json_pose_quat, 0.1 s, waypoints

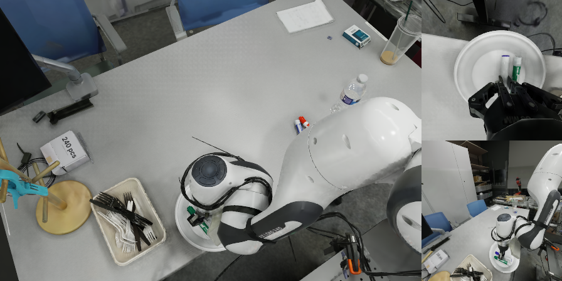R 478 159 19, 0 1 -100, -14 99 1, 18. Camera 277 276 934, 40 -24 -89, -53 -85 0
{"arm": {"position": [0.478, 0.159, 0.019], "rotation": [0.000, -0.068, 0.998, 0.004], "gripper": 0.018}}

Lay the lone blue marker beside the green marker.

{"arm": {"position": [0.478, 0.157, 0.021], "rotation": [0.000, -0.064, 0.998, 0.002], "gripper": 0.031}}
